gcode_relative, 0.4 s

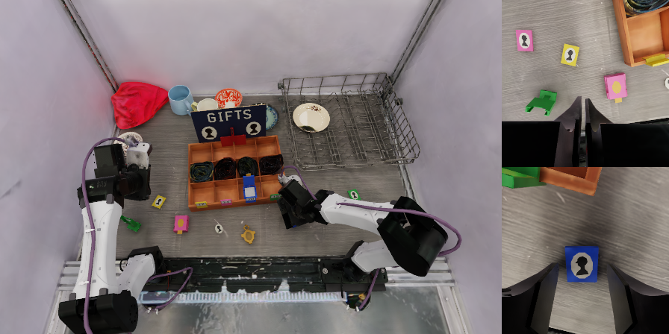R 176 -141 17, 38 14 -92, 36 -93 1, 51. L 208 317 193, 56 -8 -82, -16 -99 -1, 0. Camera -167 -5 978, 50 1 -87, -1 -100 -2

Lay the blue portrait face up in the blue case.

T1 G91 G1 X0.1 Y0.3 Z-0.2 A0.0 B0.0 C0.0 S50.6
